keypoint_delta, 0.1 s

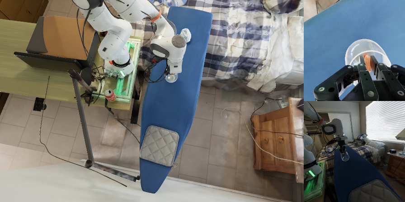R 124 1078 497, 0 100 0, 65 0 76, 17. Camera 1140, 0 96 27, 100 0 0

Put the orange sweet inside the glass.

R499498500512499512489499486
